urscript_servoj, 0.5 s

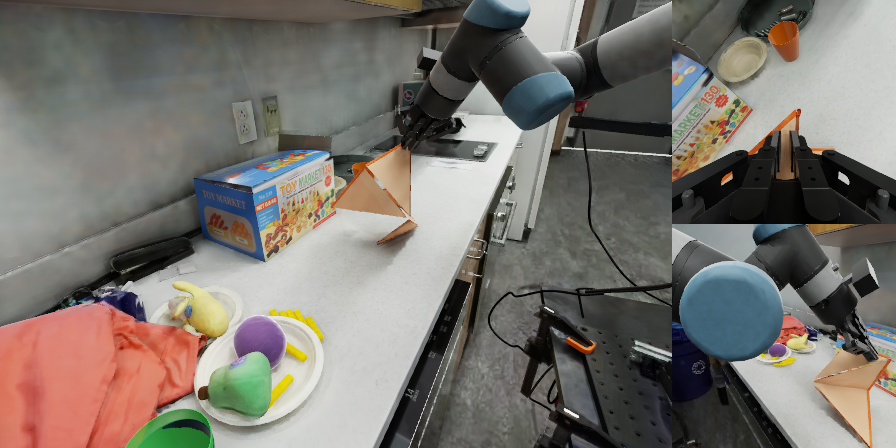R joints -218 -92 118 -156 -95 31, 519 -261 228, 45 -47 -76, -87 -40 -28, 8. Camera 422 457 402, 32 -83 -46, -94 -33 -5
servoj([-3.7990, -1.6134, 2.0640, -2.7293, -1.6668, 0.5461])
rq_move(230)

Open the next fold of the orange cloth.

servoj([-3.7751, -1.6941, 2.1388, -2.8593, -1.6872, 0.5424])
rq_move(254)
